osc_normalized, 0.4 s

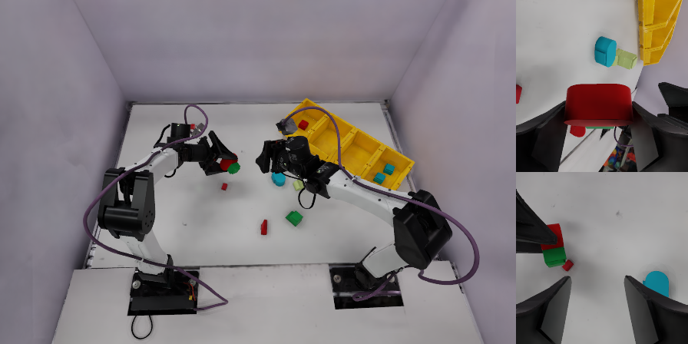R 345 -10 176, 73 53 -44, 41 -85 -33, 54. L 368 116 119, 34 -75 -56, 20 -53 82, 63. Camera -159 38 931, 51 -2 -86, -2 -100 1

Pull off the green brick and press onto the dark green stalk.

[0.000, 0.000, 0.000, 0.000, 0.000, 0.000, -0.14, 0.071, -0.158, 0.019, -0.351, 0.269, 0.046, 0.54]
